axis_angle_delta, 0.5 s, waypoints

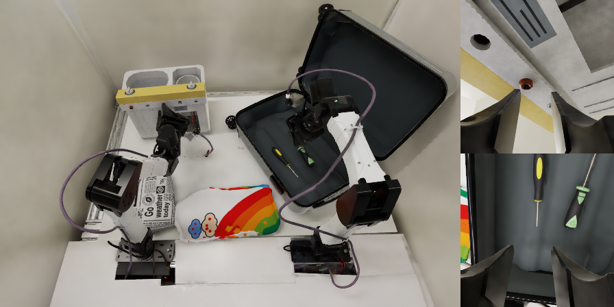R 327 -240 228, 36 27 -89, 59 -81 -1, 42. L 473 260 224, 99 13 -3, -9 49 -87, 31. Camera -174 -17 949, 53 2 -85, 1 -100 -2

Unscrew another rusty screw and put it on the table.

right position: 0.0 0.0 0.0; rotation: 0.49 0.52 0.71 0.1; gripper: 4.2
left position: 1.2 -0.2 0.9; rotation: -0.25 -0.62 -0.74 1.4; gripper: 3.2
